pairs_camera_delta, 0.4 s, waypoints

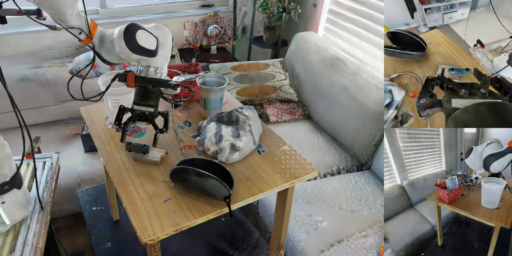R -148 47 987, -15 97 -20, -98 -13 14, 88. Camera 647, 0 -81 -58

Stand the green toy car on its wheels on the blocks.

position x=-2 y=+3 z=+0 rotation rx=+0.2 ry=+1.1 rz=-0.6 grip=-48
